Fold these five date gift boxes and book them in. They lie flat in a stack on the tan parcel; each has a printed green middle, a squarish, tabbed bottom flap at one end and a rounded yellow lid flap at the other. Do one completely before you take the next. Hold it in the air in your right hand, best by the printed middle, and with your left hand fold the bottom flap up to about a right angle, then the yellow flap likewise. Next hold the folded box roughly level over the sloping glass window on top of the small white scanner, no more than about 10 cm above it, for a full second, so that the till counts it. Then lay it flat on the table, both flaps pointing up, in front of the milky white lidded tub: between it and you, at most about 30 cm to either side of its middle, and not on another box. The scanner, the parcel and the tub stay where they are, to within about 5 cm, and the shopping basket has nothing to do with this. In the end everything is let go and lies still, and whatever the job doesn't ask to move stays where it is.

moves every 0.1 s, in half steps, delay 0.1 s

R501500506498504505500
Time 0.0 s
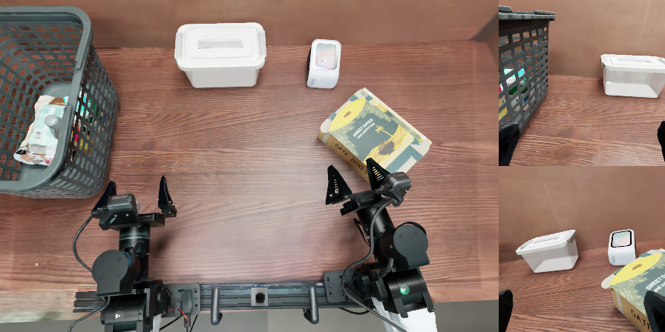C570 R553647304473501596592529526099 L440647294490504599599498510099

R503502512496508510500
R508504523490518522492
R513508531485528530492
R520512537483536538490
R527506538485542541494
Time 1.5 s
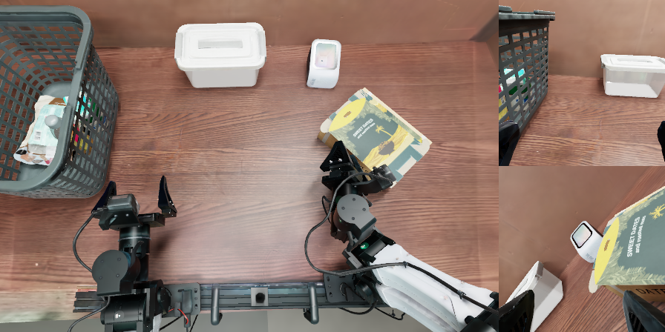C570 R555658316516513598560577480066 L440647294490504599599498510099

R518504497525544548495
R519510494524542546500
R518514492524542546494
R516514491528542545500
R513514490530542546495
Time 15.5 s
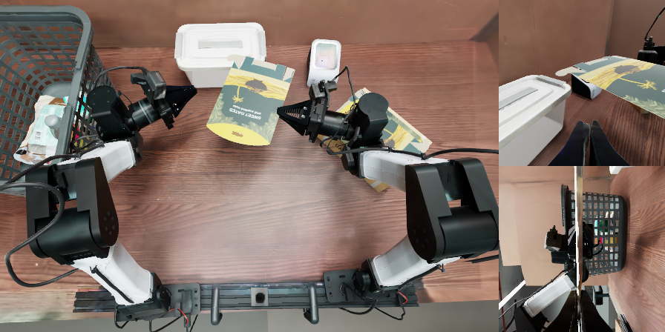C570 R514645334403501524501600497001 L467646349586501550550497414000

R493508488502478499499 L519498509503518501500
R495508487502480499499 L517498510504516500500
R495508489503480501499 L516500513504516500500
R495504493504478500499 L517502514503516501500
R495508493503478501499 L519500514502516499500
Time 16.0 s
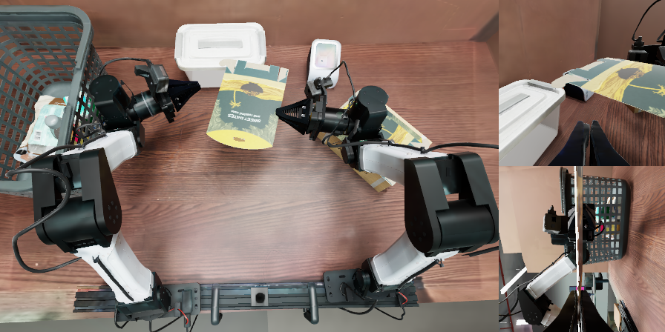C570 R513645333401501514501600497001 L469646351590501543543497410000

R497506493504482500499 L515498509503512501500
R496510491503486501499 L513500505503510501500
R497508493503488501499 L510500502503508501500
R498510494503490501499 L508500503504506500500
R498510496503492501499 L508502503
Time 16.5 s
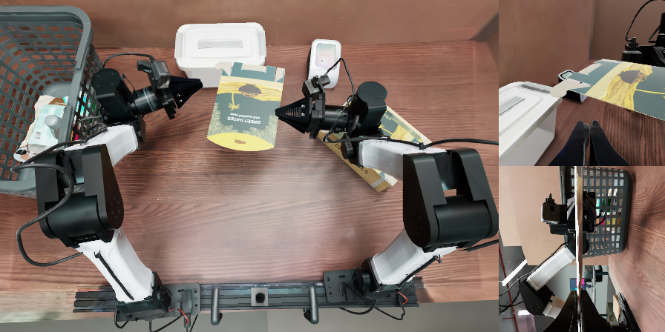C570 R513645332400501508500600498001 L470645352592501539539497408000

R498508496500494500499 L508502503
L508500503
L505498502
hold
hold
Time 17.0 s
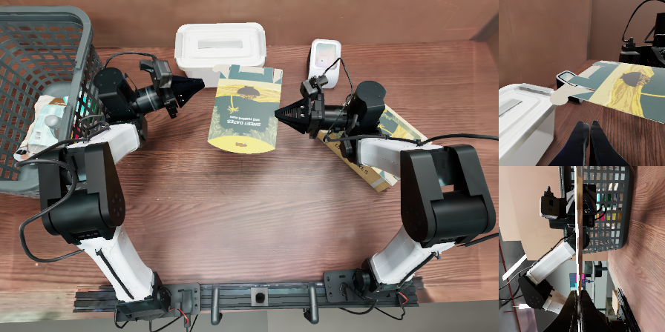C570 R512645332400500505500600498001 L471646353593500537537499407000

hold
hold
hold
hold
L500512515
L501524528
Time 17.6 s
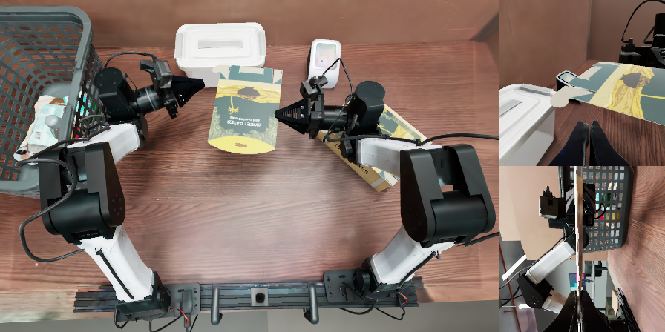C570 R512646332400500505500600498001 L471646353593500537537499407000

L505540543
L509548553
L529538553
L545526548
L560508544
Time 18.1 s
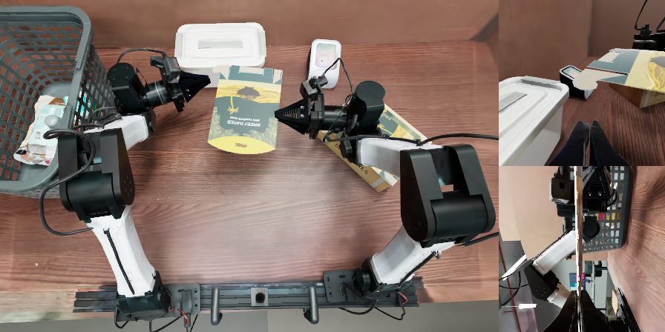C570 R512646332400500505500600498001 L476654362594500534534499406000

L564500544
L543484536496492500500
L521470528496492500500
L499456522498490501500
L492444517500490500500
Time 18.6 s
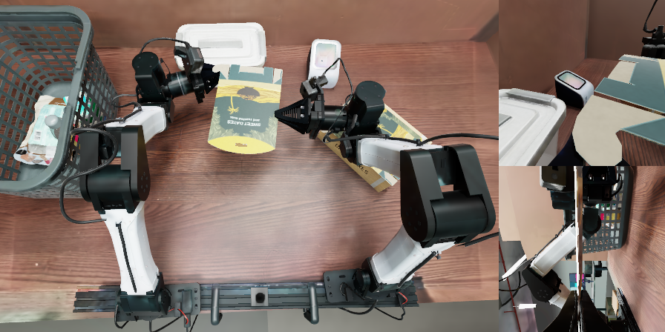C570 R512646332400500505500600498001 L486653367595501532532497405000

L492434508504492500500
L491420499507494501500
L492410491509494501500
L490404487513494501500
L488418483513494501500
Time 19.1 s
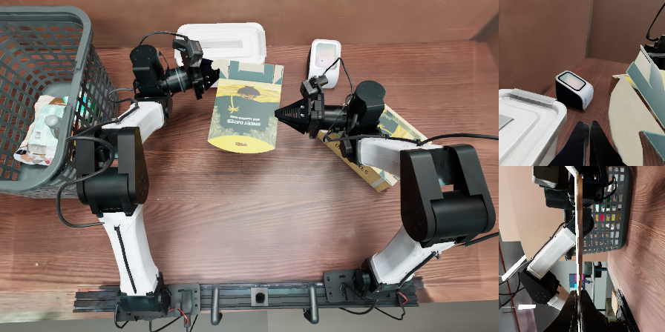C570 R513645332400500506500600499001 L486647367594502533533494406000

R498502496 L490438481509494501500
R498502496 L488462483504494500500
R498502496 L490478487500494500500
R498502496 L490482491500494500500
L490480491502494499500
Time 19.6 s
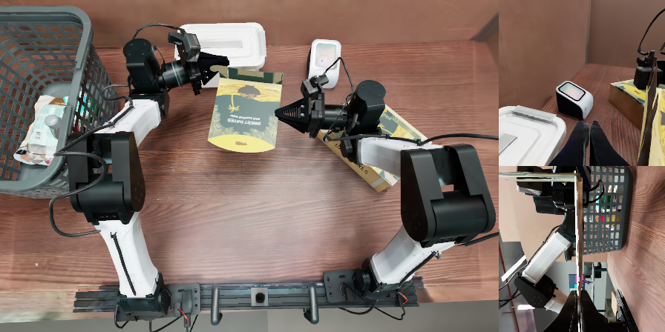C570 R513645332400500506500600499001 L486642365594501533533497406000

L488480492502494499500
L488480492500494500500
L491480495
L495484498
L496496502
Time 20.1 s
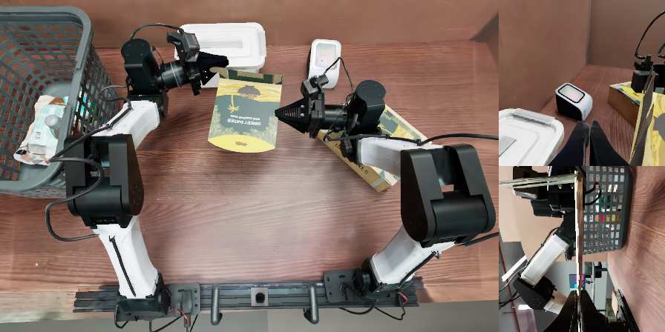C570 R513645332400500505500600498001 L486639364594500534534498406000

L496504502
L496504502
L496502502
hold
hold
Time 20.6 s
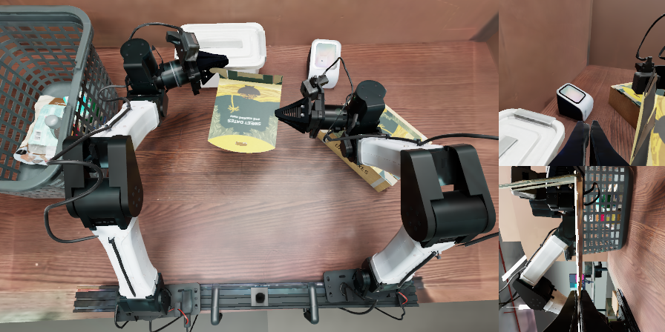C570 R513645332400500505500600498001 L486639364594501535535498406000

L480504498
L462508497
L438512492
L427514486
L440520462504506500500
L460526441504510500500
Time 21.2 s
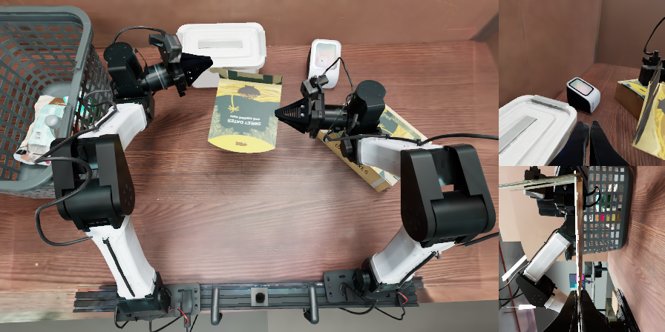C570 R513645332400500505500600498001 L474641364592501540540496408000

L487528423503512501500
L502524417503510501500
L507522414505510502500
L506522417505508502500
L504526418504506500500
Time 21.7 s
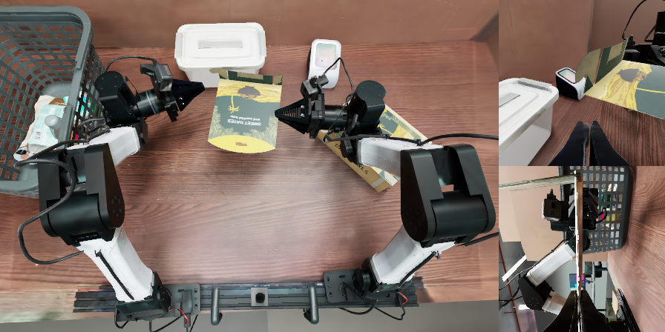C570 R513646332400500505500600498001 L471648348592501538538496408000

L504526418504506500500
L509526418502506499500
L516522419500506500500
L525516420500506500500
L533510423502506499500
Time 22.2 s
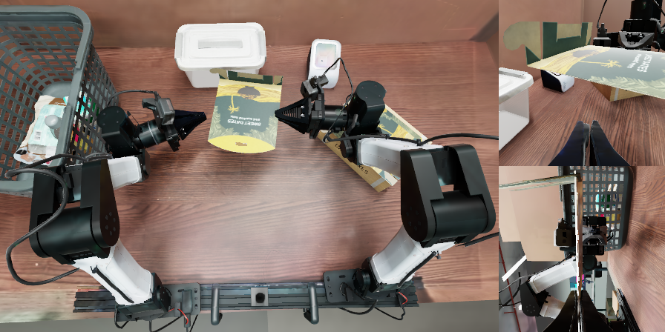C570 R513646332400500505500600498001 L473653333592501538538497408000

L545506427503506501500
L554504432
L561498435
L562496441
L557488450
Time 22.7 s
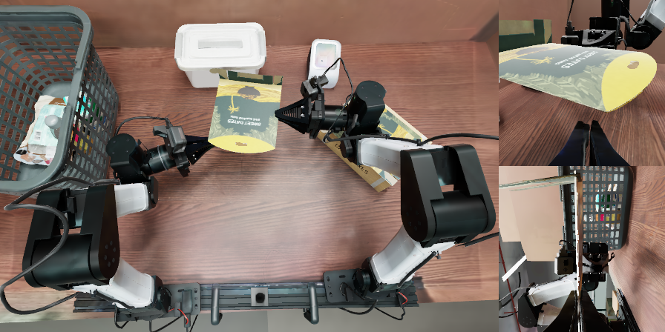C570 R513646332400500505500600498001 L481653317593501536536498407000

L550480459
L532466478
L517462495
L509460507
L511456515
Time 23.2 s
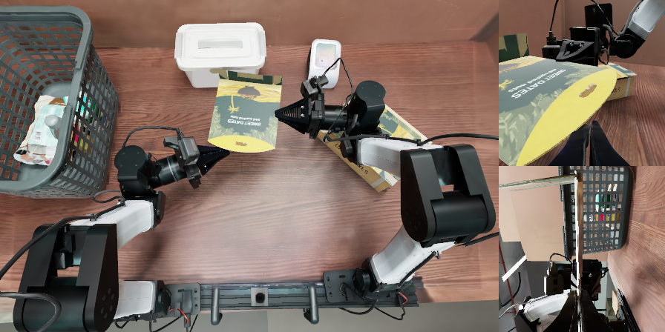C570 R513646332400500505500600498001 L487647310593502537537497407000

L513454525
L512452534506504498500
L514466533
L513480529
L513494521
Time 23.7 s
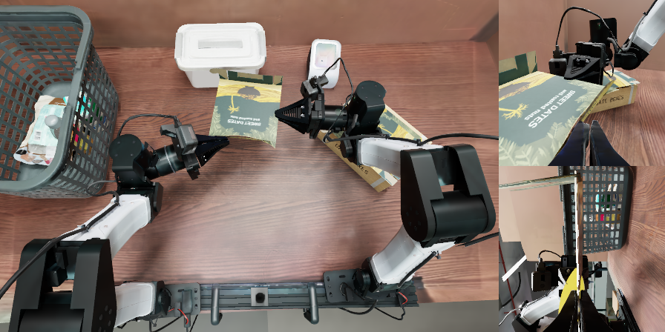C570 R513646332400500505500600498001 L487640314593500537537500407000

L512502517
L513504514
L512502512
L512502512
L512502512
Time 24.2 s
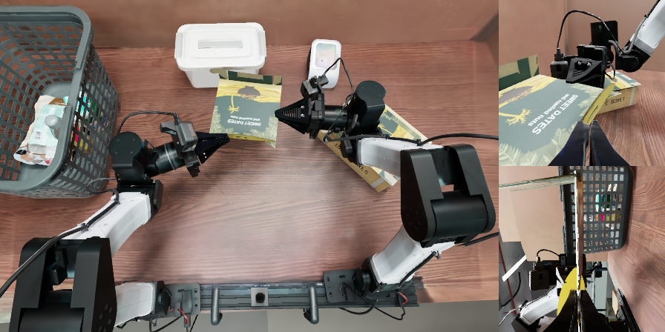C570 R513646332400500505500600498001 L488640315593500536536500407000

L508502509
L504502505
hold
hold
hold
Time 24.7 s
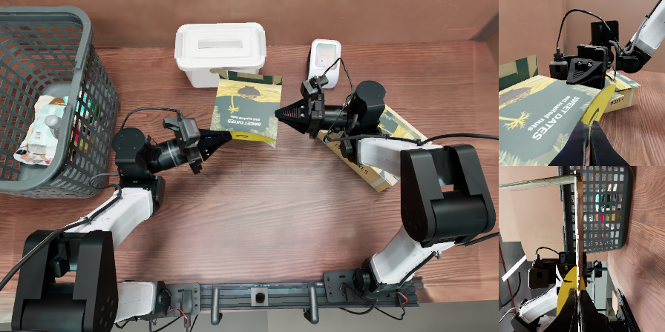C570 R513646332400500505500600498001 L489640316594500535535498406000

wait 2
L489502489500496500500
L480500478500492500500
R503500507502508499499 L462500462501486502500
R508500514502516499499 L446498449501480502500
R514498527502530499499 L429494461502470504500
R516492539504542498499 L423496472501464506500
R523484549504552498499 L420494486500458511500
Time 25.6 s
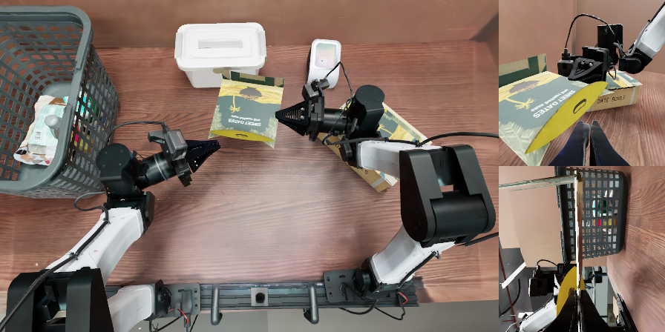C570 R513648333401502512501600495001 L481639310589502545545495411000

R525474554506556499499 L421492492503456512500
R530472559508558499499 L419492498504454516500
R530476559506560498499 L417496498502452514500
R532478560506562498499 L418496500502452514500
R534476559506562499499 L416494503502454514500
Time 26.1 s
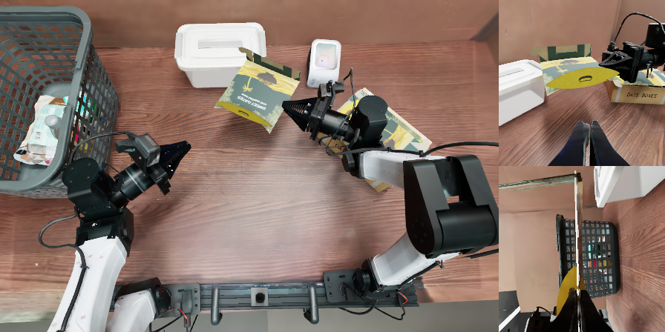C570 R518650342410505544502600494001 L466637309572510568569494428000

R537480561506560499499 L429496502501460513500
R541480561506562499499 L442492503503468512500
R546480561506562499499 L462488503507480510500
R550480561506562499499 L475488502508488508500
R556482561506562499499 L483488501507494506500
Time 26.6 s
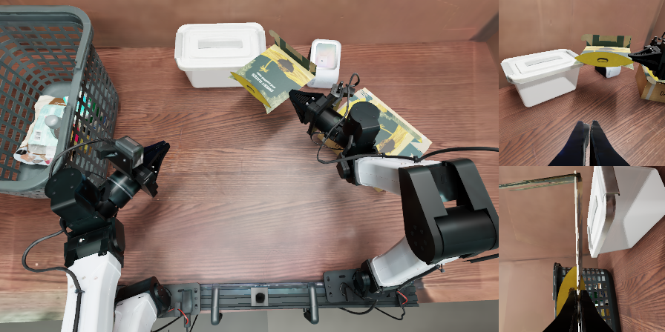C570 R524652352431508572504600492001 L456637310556516581582494444000

R559488562506562499499 L487486499507496506500
R562494565505562502499 L488486498507496506500
R564502568503562501499 L490486498509496505500
R568504573503562501499 L493490499506498504500
R569494575507562501499 L496494500
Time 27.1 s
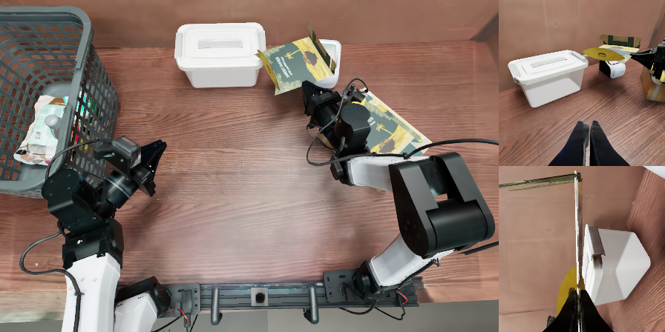C570 R535656363465511593504599490001 L454636310554516583584497446000

R571494574507562501499
R566494568508558503499
R551486552508546503499
R543484545508538503499
R536482539508534503499
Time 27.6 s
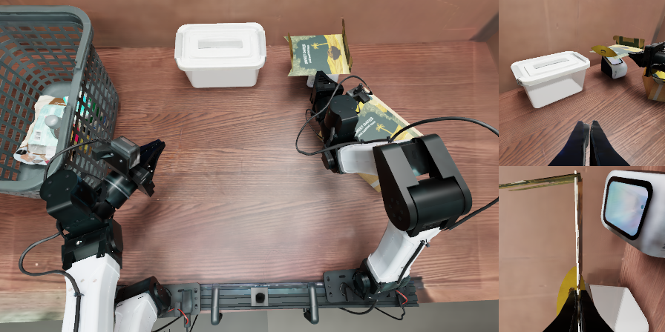C570 R545660372493512599503599489001 L454636310554515583584498446000

R532486539508530503499
R527490532505526502499
R521490528505522502499
R512484523506516504499
R509484522506514504499
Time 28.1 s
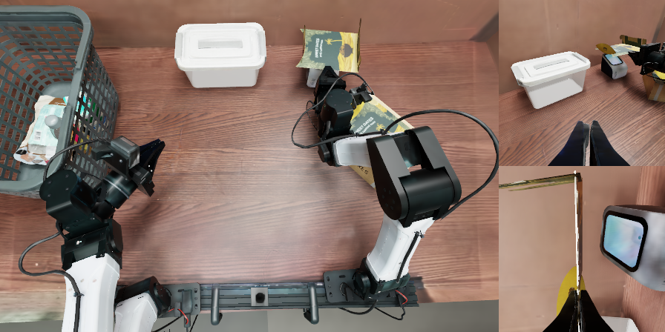C570 R551661377508511599501599489001 L454636310554515583584498446000

R509486522506514504499
R508488525505514502499
R510488524505514502499
R507486521505512502499
R503484516506508504499
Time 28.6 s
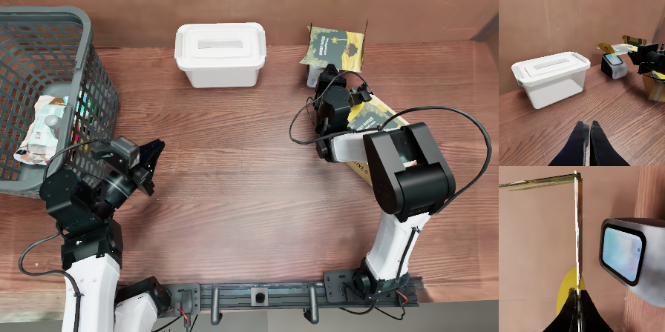C570 R554662379516510598501599489001 L454636310554515583584498446000

R499482513506506504499
R497482512505504502499
R495484513505504502499
R495482513505502502499
R496486510
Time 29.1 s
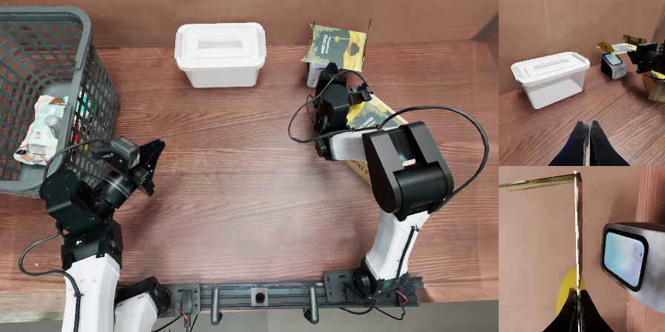C570 R554661380518509598500600491001 L454636310554515583584498446000

R498494505
hold
hold
hold
hold
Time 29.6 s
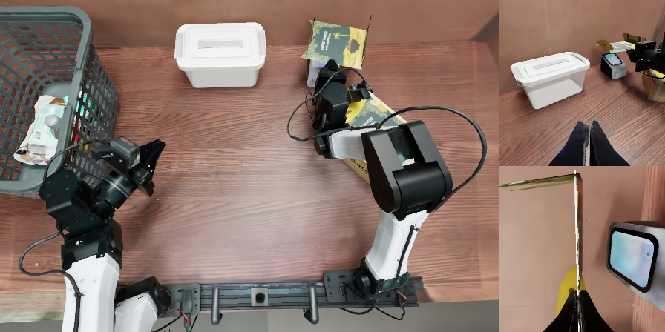C570 R553660381519508598500600492001 L454636310554515583584498446000

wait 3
R485496485
R470494469
R453492450498496501499
R453488435
R456474427501498502499
R457462429
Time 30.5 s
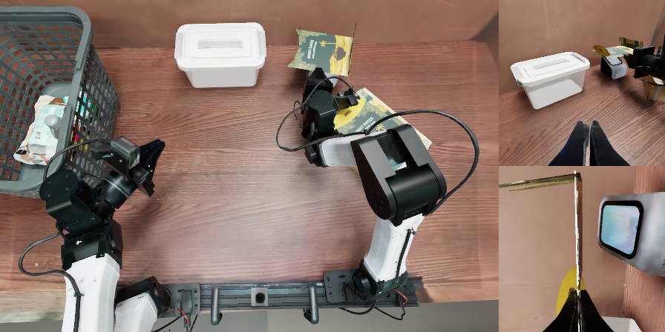C570 R542661374514511598500599489001 L454636310554515583584498446000

R459464428
R461472428503502501499
R464476426
R465476428501502502499
R465474428
